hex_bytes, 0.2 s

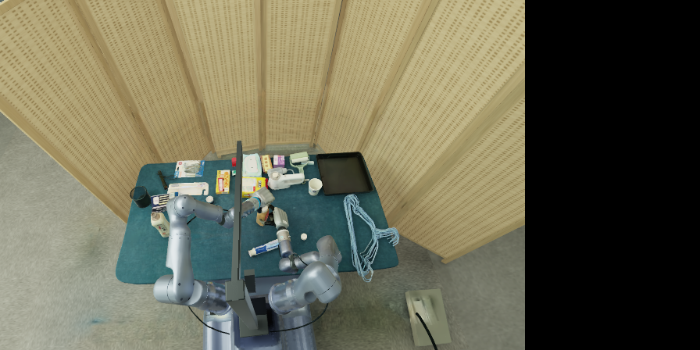R -20 1306 592, -92 21 33, 34 0 94, 49, tips -12 91 133, -20 134 150, -25 79 87, -35 84 69, -49 88 54. L -15 1219 595, -4 100 0, 64 3 77, 38, tips -13 83 134, -2 116 159, 12 71 99, 28 78 86, 43 81 74. Camera 1384, -1 84 54, 100 2 0

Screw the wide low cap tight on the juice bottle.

7F87FE8058027FE7FEFFF8008008008008008008008008008008008008008008008017F3809812800A3FA5F800800800800800800800800800800800800800800800
